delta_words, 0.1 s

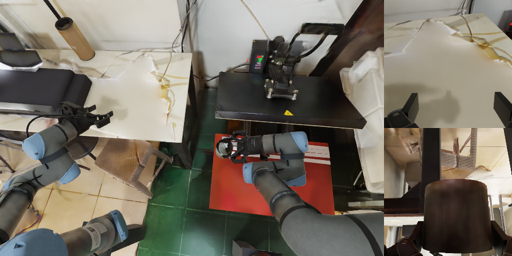R 80 894 263, -87 49 8, -10 -2 -99, 74. L -438 779 413, 36 57 73, 92 -7 -40, 87. Camera 1183, -7 92 38, 100 7 0

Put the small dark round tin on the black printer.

R left 28 up 17 near 11 tipaway 1 ccw 6 tipleft 1 close 40 L right 75 down 16 near 27 tipaway 2 cw 10 tipright 2 open 1
